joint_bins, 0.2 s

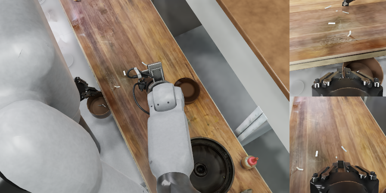R joints -32 59 -51 87 22 -23 -17, 320 101 26, 10 65 -75, 99 -15 1, 15. L joints 109 -71 -5 -96 -11 1 -19, 138 146 -48, 63 -9 -77, -15 -99 -1, 5. Camera 106 -327 995, 17 34 -93, 90 -44 0

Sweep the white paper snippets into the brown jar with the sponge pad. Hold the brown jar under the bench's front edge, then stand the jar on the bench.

130 129 128 125 128 129 126 25 128 128 128 128 128 128 128 0
